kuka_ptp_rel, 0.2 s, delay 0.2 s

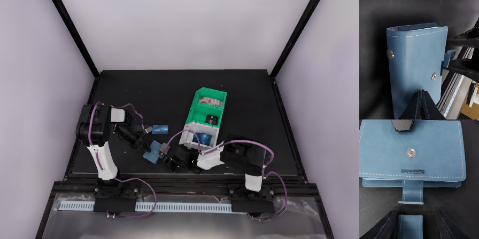R joints 71 107 41 20 8 7, 161 83 14, 36 60 -71, 87 -49 3, 34. L joints -2 112 52 -60 45 38, 197 178 30, -37 -69 -62, -29 -55 79, 0. Camera -182 -3 965, 51 3 -86, 2 -100 -2

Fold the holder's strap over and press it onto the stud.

R: PTP_REL {A1 0.69, A2 1.89, A3 -6.62, A4 15.15, A5 1.17, A6 0.25}
R: GRIP(34.5)
L: PTP_REL {A1 0.01, A2 0.13, A3 0.20, A4 -0.08, A5 0.00, A6 0.01}
